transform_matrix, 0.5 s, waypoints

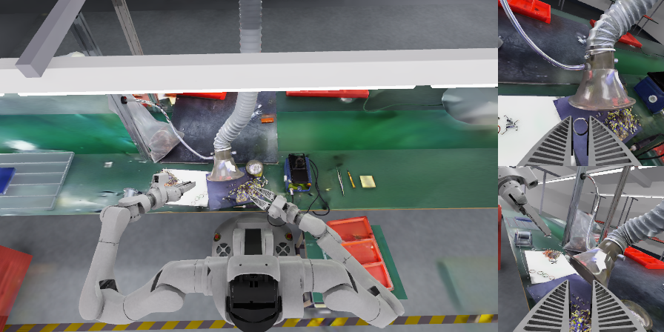R 418 -3 169, 59 77 -22, 80 -55 23, 31. L 464 294 179, 62 -49 -61, -32 -87 38, 21. Camera -120 -1 1306, 52 1 -86, 0 -100 -2
right matrix: -0.052 0.804 0.593 0.418 0.313 -0.550 0.774 -0.003 0.948 0.226 -0.223 0.169; gripper: 0.031
left matrix: 0.718 -0.321 0.618 0.464 0.038 -0.868 -0.495 0.294 0.695 0.378 -0.611 0.179; gripper: 0.021

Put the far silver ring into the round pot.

right matrix: -0.331 0.869 0.367 0.426 0.275 -0.283 0.919 0.140 0.903 0.405 -0.145 0.183; gripper: 0.032
left matrix: 0.687 -0.408 0.601 0.436 0.077 -0.781 -0.619 0.257 0.722 0.472 -0.506 0.195; gripper: 0.018
